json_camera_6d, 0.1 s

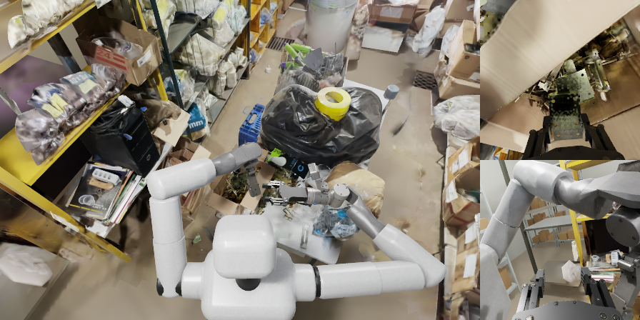R 91 111 937, -99 -7 -12, -3 -72 69, 48. L 8 55 1219, -8 29 95, -92 34 -18, 40. Camera 1185, -1 -56 -83
{"right": {"position": [0.091, 0.111, 0.937], "rotation": [0.134, -0.687, -0.715, -0.029, -0.723, 0.690], "gripper": 0.048}, "left": {"position": [0.008, 0.055, 1.219], "rotation": [0.380, 0.894, -0.238, -0.921, 0.343, -0.181], "gripper": 0.040}}

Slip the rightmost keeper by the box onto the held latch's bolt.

{"right": {"position": [0.091, 0.110, 0.937], "rotation": [0.134, -0.687, -0.714, -0.028, -0.723, 0.690], "gripper": 0.048}, "left": {"position": [0.012, 0.066, 1.230], "rotation": [0.377, 0.894, -0.243, -0.923, 0.340, -0.181], "gripper": 0.000}}
